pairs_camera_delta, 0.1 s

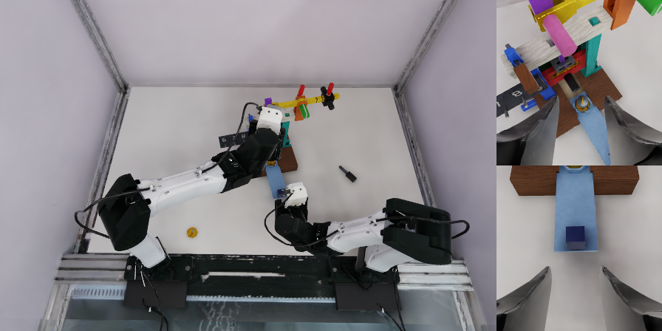R 116 118 991, -18 -64 75, 98 -18 8, 46. L 64 -83 907, 32 -61 72, 94 28 -18, 42. Camera 990, -1 -49 -87

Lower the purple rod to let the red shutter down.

R: position x=+0 y=+0 z=+0 rotation rx=+0.0 ry=+0.0 rz=+0.0 grip=+1 | L: position x=+9 y=-29 z=-45 rotation rx=+1.0 ry=-4.4 rz=-10.0 grip=-1
